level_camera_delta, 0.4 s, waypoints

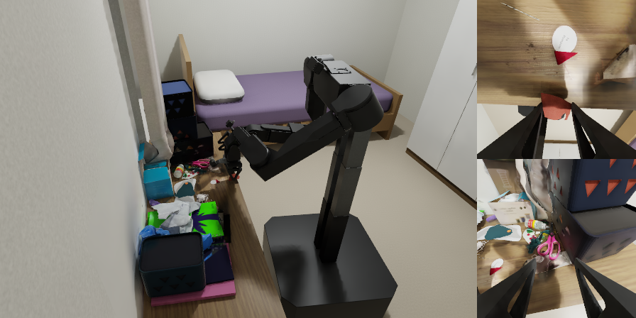R -90 805 1298, -92 38 -11, -11 1 99, 60. L -28 875 1144, 0 100 0, -27 0 96, 45. Camera 904, 0 56 83, 100 0 0

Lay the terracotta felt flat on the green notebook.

R500500500500500500501 L471459397498506503487
